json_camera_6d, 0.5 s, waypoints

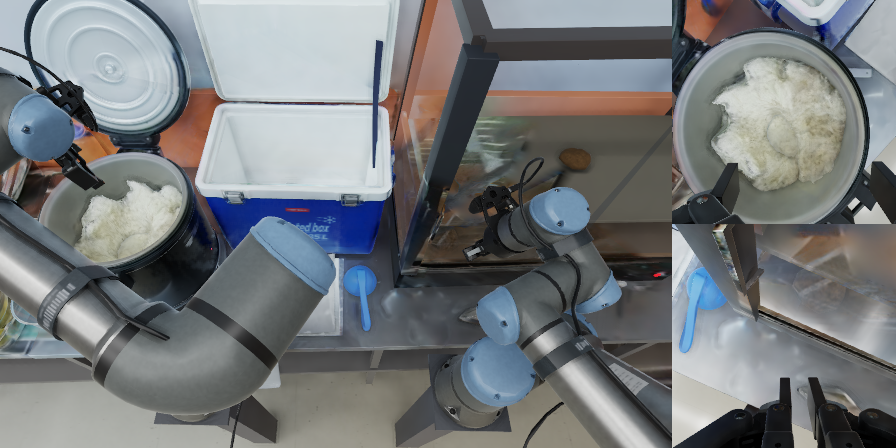R 314 62 915, -12 27 96, 90 -37 22, 14. L -485 -108 792, 1 30 95, 63 74 -24, 87. Camera 1159, -1 -54 -84
{"right": {"position": [0.314, 0.062, 0.915], "rotation": [-0.410, -0.890, 0.202, 0.905, -0.368, 0.216], "gripper": 0.014}, "left": {"position": [-0.485, -0.108, 0.792], "rotation": [0.778, -0.603, 0.179, 0.628, 0.739, -0.244], "gripper": 0.087}}

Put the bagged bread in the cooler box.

{"right": {"position": [0.396, 0.175, 1.014], "rotation": [-0.921, -0.378, 0.094, 0.362, -0.740, 0.566], "gripper": 0.075}, "left": {"position": [-0.485, -0.108, 0.792], "rotation": [0.778, -0.603, 0.178, 0.628, 0.739, -0.245], "gripper": 0.087}}
